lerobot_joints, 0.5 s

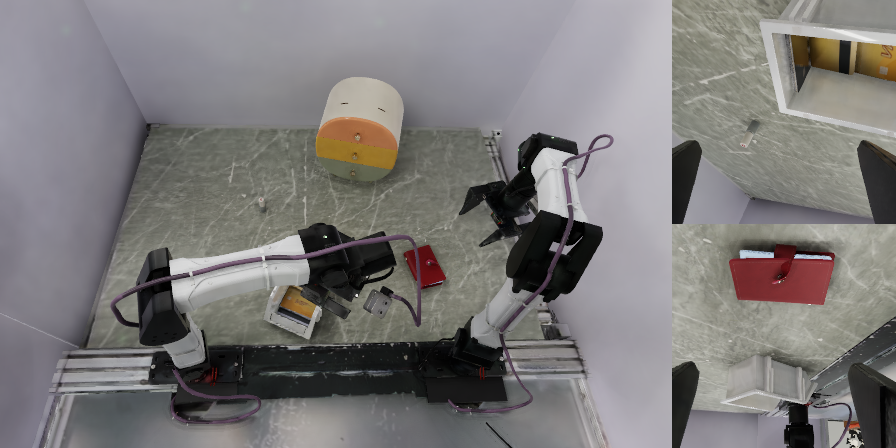R joints -20 103 93 -87 -10 51, 279 -348 161, -7 20 -98, -94 -33 0, 91. L joints -74 96 91 -70 -16 50, 161 7 192, 33 -15 -93, -79 50 -36, 91. Camera -175 35 938, 51 -5 -86, -3 -100 4
{"right_j1.pos": -19.6, "right_j2.pos": 103.3, "right_j3.pos": 92.5, "right_j4.pos": -87.4, "right_j5.pos": -9.5, "right_j6.pos": 50.7, "right_grip.pos": 99, "left_j1.pos": -74.2, "left_j2.pos": 96.1, "left_j3.pos": 90.5, "left_j4.pos": -70.3, "left_j5.pos": -16.4, "left_j6.pos": 49.9, "left_grip.pos": 99}

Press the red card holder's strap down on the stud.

{"right_j1.pos": -19.5, "right_j2.pos": 103.3, "right_j3.pos": 92.5, "right_j4.pos": -87.4, "right_j5.pos": -9.5, "right_j6.pos": 50.7, "right_grip.pos": 100, "left_j1.pos": -74.9, "left_j2.pos": 94.1, "left_j3.pos": 89.6, "left_j4.pos": -67.7, "left_j5.pos": -17.3, "left_j6.pos": 48.3, "left_grip.pos": 100}
